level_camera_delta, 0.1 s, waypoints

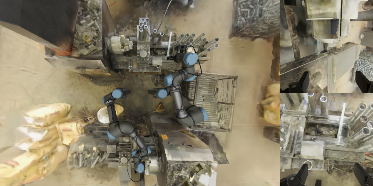R 336 783 321, 2 90 43, 99 -6 8, 87. L -52 984 -985, -20 73 -65, -3 -67 -74, 87. Camera 2105, 1 100 -4, 100 -1 0

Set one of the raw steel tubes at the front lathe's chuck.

R447513500491476487498 L500500500500500500501
